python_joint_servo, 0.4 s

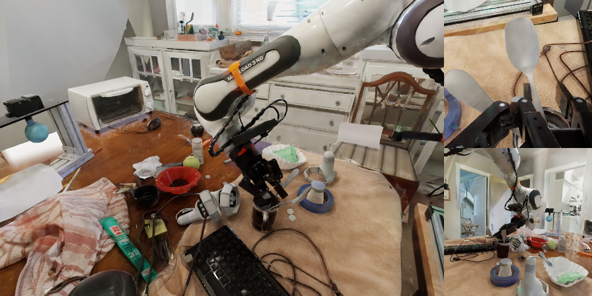R joints -1 48 4 -80 13 71 17, 472 92 121, -83 21 -52, 26 96 -3, 30. Camera 362 531 528, 46 -72 -51, -85 -53 -1
arm.servo_j([-0.014, 0.829, 0.069, -1.388, 0.221, 1.245, 0.304])
arm.gripper.move(0.030)

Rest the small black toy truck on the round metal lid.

arm.servo_j([-0.016, 0.819, 0.069, -1.401, 0.234, 1.248, 0.305])
